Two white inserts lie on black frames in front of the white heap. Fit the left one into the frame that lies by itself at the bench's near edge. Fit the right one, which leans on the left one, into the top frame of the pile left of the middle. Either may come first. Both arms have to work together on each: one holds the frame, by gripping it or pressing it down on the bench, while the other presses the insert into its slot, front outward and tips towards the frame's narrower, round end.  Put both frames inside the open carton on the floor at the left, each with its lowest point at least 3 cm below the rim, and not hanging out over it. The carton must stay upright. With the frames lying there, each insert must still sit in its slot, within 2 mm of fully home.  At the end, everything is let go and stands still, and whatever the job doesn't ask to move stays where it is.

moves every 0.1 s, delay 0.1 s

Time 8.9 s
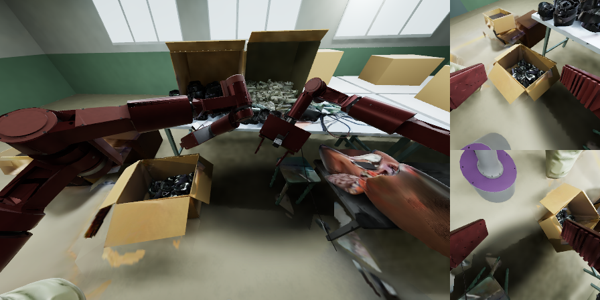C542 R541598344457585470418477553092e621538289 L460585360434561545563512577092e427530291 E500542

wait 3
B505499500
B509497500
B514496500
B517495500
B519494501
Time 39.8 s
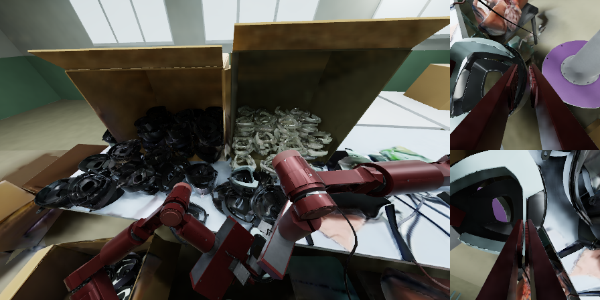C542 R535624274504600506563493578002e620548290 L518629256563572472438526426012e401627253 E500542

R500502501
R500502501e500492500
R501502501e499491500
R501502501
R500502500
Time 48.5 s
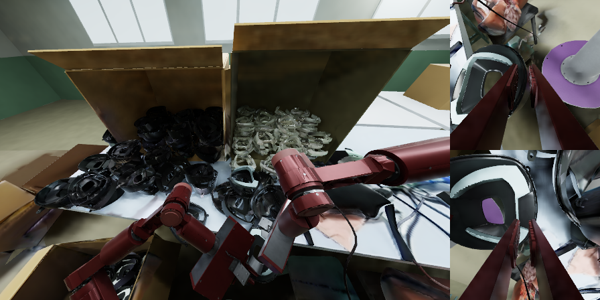C542 R537623277507599508563489577010e618526287 L518630256563572472438526426012e401627253 E500542

R500496500
hold
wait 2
R500508500e499503501
R500524501e496509504
R500527500e495511504
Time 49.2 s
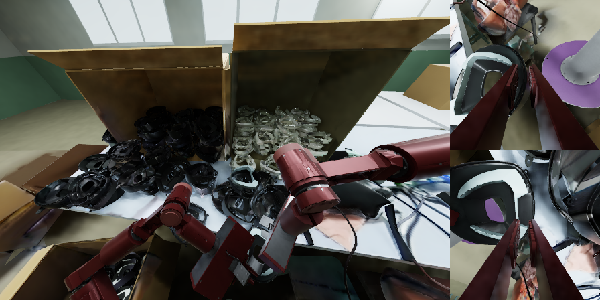C542 R537623277507599508563489577010e618525287 L518630256563572472438526426012e401627253 E500542

R500513499e497505502
R500502500
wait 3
R499501500
R499502500
R498502500
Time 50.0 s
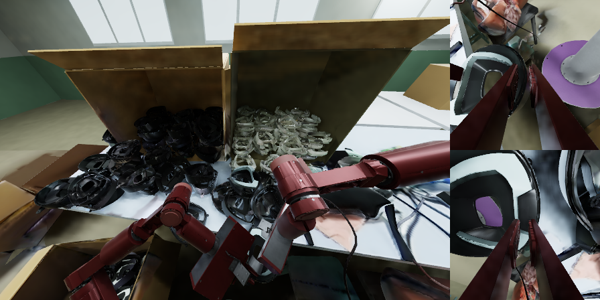C542 R537628277507599508562489577010e618527288 L518630256563572472438526426012e401627253 E500542

R498502501
R499502501
R500502500
R500502500e497494499
Re497493499
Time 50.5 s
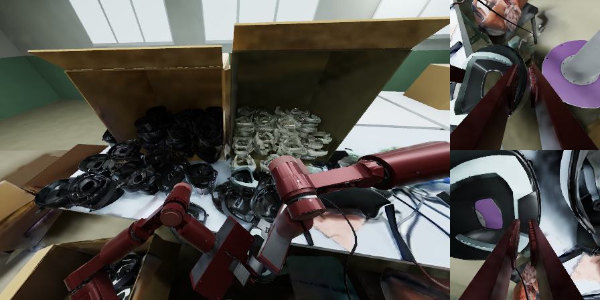C542 R537629277507599508562489577010e617528288 L518630256563572472438526426012e401627253 E500542

R501502500
R500503500
R500502500
hold
R500502500
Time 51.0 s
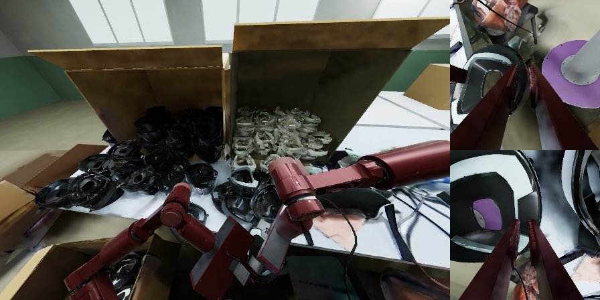C542 R537630277507599508562489577010e616526288 L518630256563572472438526426012e401627253 E500542

R500503500
R500503500e497495499
Re497493499
hold
hold
hold
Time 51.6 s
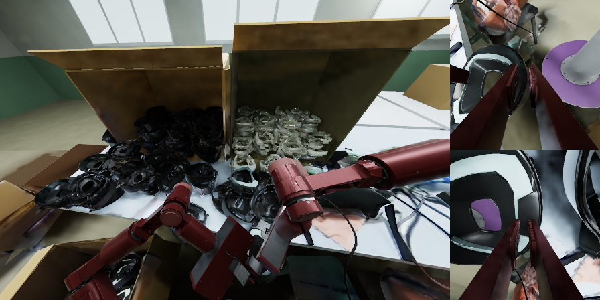C542 R537630277507599508563489577010e616525288 L518630256563572472438526426012e401627253 E500542

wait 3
R500501499
R499502499
hold
hold
R500501499
Re497493499
R499501499e496492499
hold
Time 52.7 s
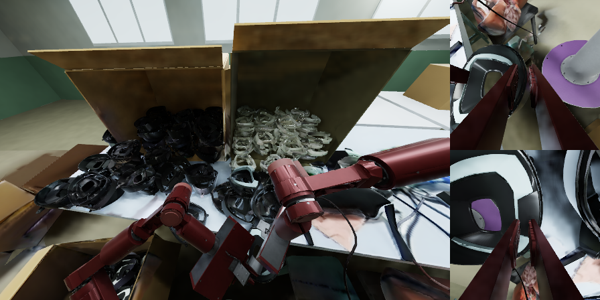C542 R537631277507599509563489577010e615523288 L518630256563572472438526426012e401627253 E500542

hold
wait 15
R499489500
R499477500
R500472500
R500472500
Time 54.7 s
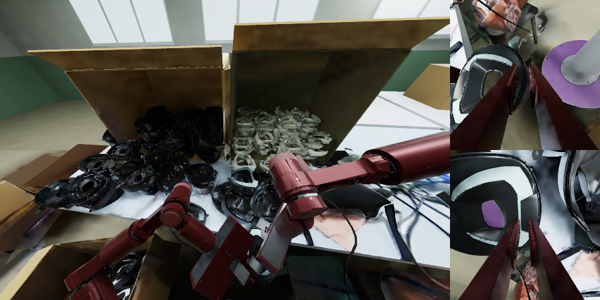C542 R536627277507599508563489577010e615521287 L518630256563572472438526426012e401627253 E500542

R500485501
R500497501
hold
hold
R501493501500500500540 L499494499
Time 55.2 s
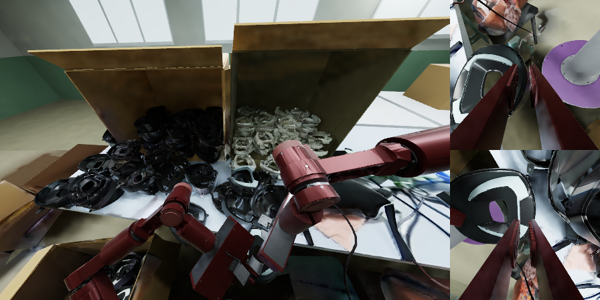C542 R536619277506599509563489577010e616516285 L518630256563572472438526426012e401627254 E500542

R502486503500500500540 L499487498
R505481507500500500530 L496481495
R509477510500500500513 L494478493
R514473515 L491475490
R517471519 L488472487
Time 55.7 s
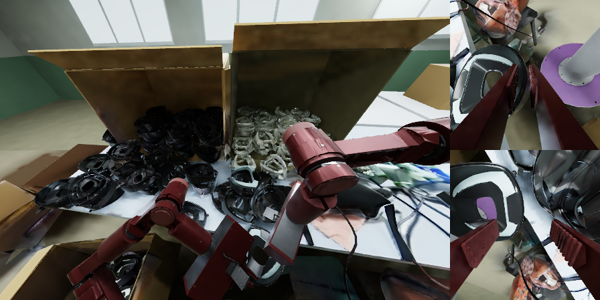C542 R538612279507599508562489578063e620513282 L517623254563572472438525426012e402625256 E500542

R510484511 L493484492
R502497502 L499497498
L500500500
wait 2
R498501502501501501500e500503501
R494503507503501502500e500510505
